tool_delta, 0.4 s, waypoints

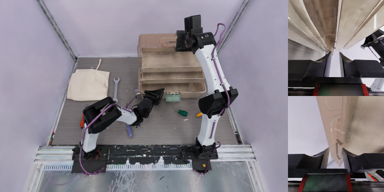R 175 526 648, 3 62 78, 0 78 -62, 48. L 98 732 448, 41 11 91, -5 -99 14, 29. Camera 864, -1 87 49, 100 1 0

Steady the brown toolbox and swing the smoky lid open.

R494524459500500503532 L506488497510503512501
